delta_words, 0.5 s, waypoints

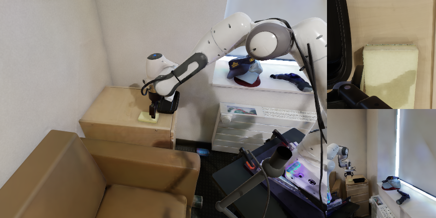R -43 703 783, -1 100 3, -25 3 -97, 89. Camera 776, 0 65 76, 100 0 0

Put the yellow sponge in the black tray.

R left 21 up 19 away 13 tipnear 2 cw 1 tipright 1
